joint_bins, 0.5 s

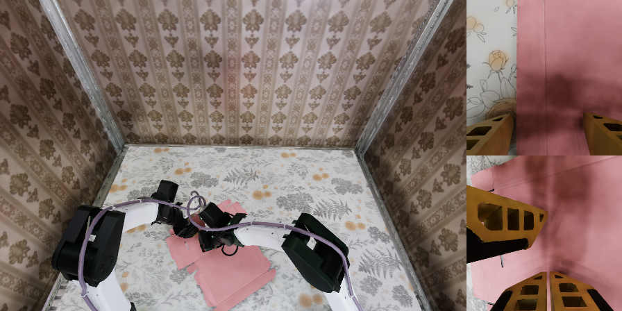R joints 55 123 79 -17 -9 32, 269 118 15, 16 49 -86, 45 -81 -38, 0. L joints -11 103 52 -19 23 41, 340 174 15, 23 -44 -87, -83 -55 6, 56. Camera -81 7 856, 67 2 -74, 3 -100 0

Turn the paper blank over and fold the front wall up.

128 128 129 126 128 128 0 128 122 135 111 131 127 154
